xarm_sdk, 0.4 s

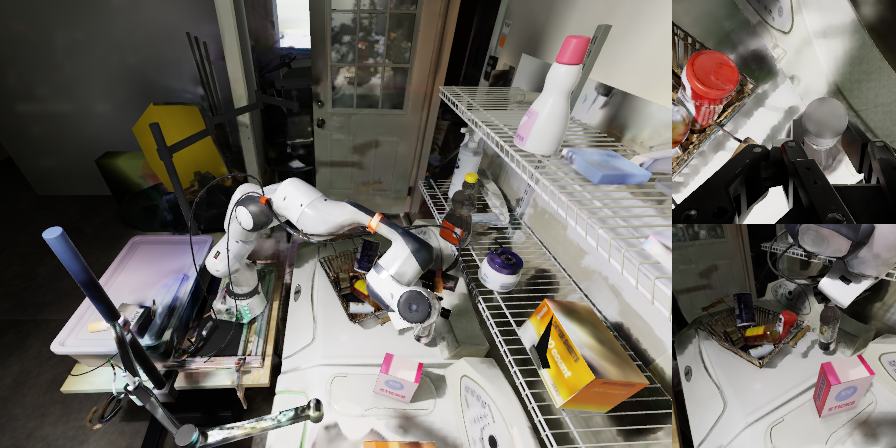R 634 -266 223, 37 55 -75, 85 -53 3, 30. Camera 333 -837 1004, 3 78 -63, 100 -4 0
arm.set_servo_cartesian([634.0, -265.7, 222.9, 177.9, -41.6, 59.4])
arm.set_gripper_position(304)

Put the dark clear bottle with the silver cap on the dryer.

arm.set_servo_cartesian([634.2, -266.2, 209.7, 177.2, -43.1, 60.0])
arm.set_gripper_position(6)
